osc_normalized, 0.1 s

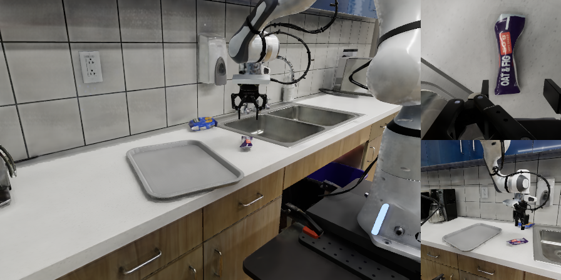R 601 -200 115, -2 1 -100, 77 64 -1, 67. Camera -122 649 397, 71 -63 -32, -67 -75 0

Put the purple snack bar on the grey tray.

[-0.008, 0.009, -0.082, -0.002, -0.005, 0.001, -0.51]
